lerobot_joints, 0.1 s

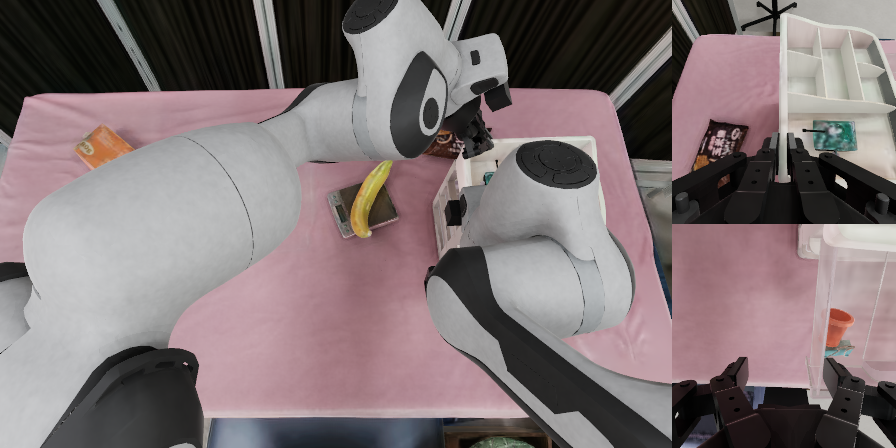R joints 41 -16 -39 -150 -12 127 -35, 377 -231 180, -17 1 -99, 3 -100 -1, 66. L joints -15 39 -26 -83 -23 139 26, 616 -269 252, 2 -61 -79, -100 -3 0, 7. Camera 234 -35 849, 37 0 -93, 0 -100 0
{"right_j1.pos": 41.3, "right_j2.pos": -16.4, "right_j3.pos": -39.3, "right_j4.pos": -149.6, "right_j5.pos": -11.7, "right_j6.pos": 126.5, "right_j7.pos": -35.4, "right_grip.pos": 77, "left_j1.pos": -14.9, "left_j2.pos": 38.8, "left_j3.pos": -25.6, "left_j4.pos": -82.8, "left_j5.pos": -22.9, "left_j6.pos": 139.0, "left_j7.pos": 25.6, "left_grip.pos": 8}

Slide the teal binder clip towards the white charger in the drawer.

{"right_j1.pos": 41.3, "right_j2.pos": -16.2, "right_j3.pos": -39.8, "right_j4.pos": -151.3, "right_j5.pos": -11.0, "right_j6.pos": 129.3, "right_j7.pos": -36.1, "right_grip.pos": 76, "left_j1.pos": -14.8, "left_j2.pos": 38.8, "left_j3.pos": -25.6, "left_j4.pos": -82.9, "left_j5.pos": -22.9, "left_j6.pos": 139.0, "left_j7.pos": 25.4, "left_grip.pos": 0}
